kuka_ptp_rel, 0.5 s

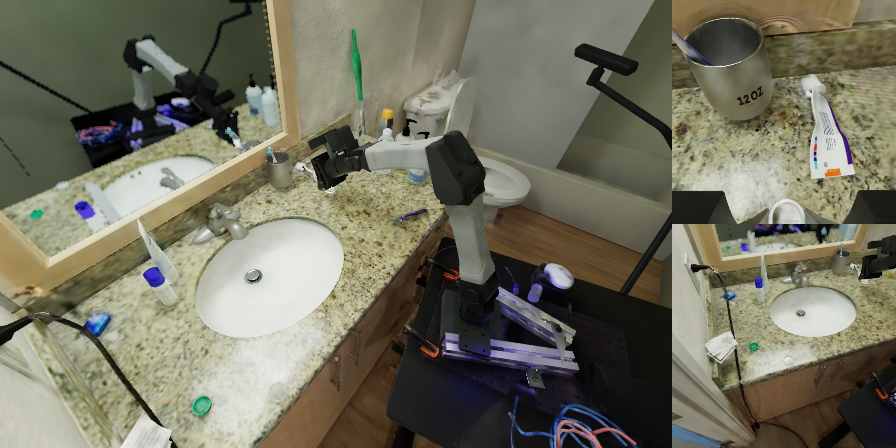R joints -30 118 92 -12 0 0, 482 -278 50, 68 -40 -62, -50 -86 0, 28. Camera 224 480 671, 20 -68 -70, -96 -28 0

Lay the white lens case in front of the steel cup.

PTP_REL {A1 -0.01, A2 2.34, A3 -1.11, A4 3.49, A5 -0.01, A6 -0.01}
GRIP(0.0)
